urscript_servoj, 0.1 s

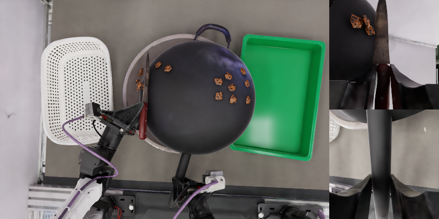R joints 86 86 47 -15 45 90, 118 45 94, 72 37 -59, -6 -81 -58, 30. L joints -13 79 15 64 13 -101, 339 156 184, 90 -44 -2, 11 18 98, 23. Camera 301 3 857, 4 12 -99, 2 -99 -12
servoj([1.5082, 1.5030, 0.8135, -0.2609, 0.7928, 1.5641]) # right
rq_move(167) # right
servoj([-0.2231, 1.3817, 0.2603, 1.1097, 0.2315, -1.7699]) # left
rq_move(188) # left

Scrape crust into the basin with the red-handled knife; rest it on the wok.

servoj([1.5082, 1.5029, 0.8138, -0.2618, 0.7928, 1.5642]) # right
rq_move(255) # right
servoj([-0.0630, 1.4516, 0.2530, 1.1353, 0.5048, -1.8271]) # left
rq_move(255) # left
